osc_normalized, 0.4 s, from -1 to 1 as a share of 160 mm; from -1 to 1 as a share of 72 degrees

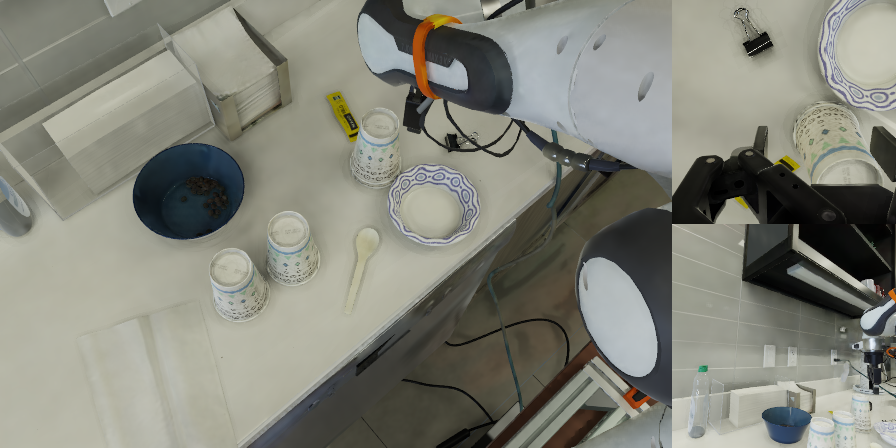R 515 -228 148, -2 -3 -100, -52 85 -2, 78. Camera 165 233 882, 34 -29 -89, -64 -77 0

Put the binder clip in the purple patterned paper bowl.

[-0.081, -0.232, -0.245, -0.027, 0.037, 0.215, -0.76]
